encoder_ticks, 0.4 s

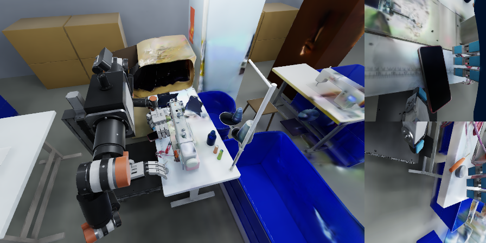R joints 84 -67 -24 88 -100 -116 -84, 106 -299 7, 17 -17 -97, -83 50 -23, 138, tips -102 -36 149, -163 -200 127, -132 -215 127, -104 -235 124. L joints -77 -97 -77 97 -77 -73 -83, 225 48 30, 4 -3 -100, 57 -82 4, 99, tips -103 48 144, -131 166 143, -102 180 142, -71 192 140. Camera 230 -777 1038, 16 65 -74, 97 -24 0
3006,1283,1778,3052,913,733,1088,138,-102,-36,149,-163,-200,127,-132,-215,127,-104,-235,124,1169,946,1174,3148,1169,1216,1109,99,-103,48,144,-131,166,143,-102,180,142,-71,192,140

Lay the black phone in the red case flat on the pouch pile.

3006,1283,1779,3052,913,733,1088,141,-102,-37,149,-163,-199,128,-131,-214,128,-103,-234,125,1160,969,1204,3101,1119,1258,1152,82,-102,53,142,-121,150,144,-92,164,142,-61,175,139
